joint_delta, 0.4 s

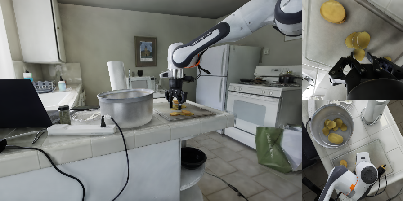R joints -14 35 16 -85 -9 119 -85, 706 -22 16, -1 2 -100, -100 5 1, 58. Camera 219 692 243, 67 -71 -21, -73 -68 -3

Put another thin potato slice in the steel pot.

R503493495477489521507485
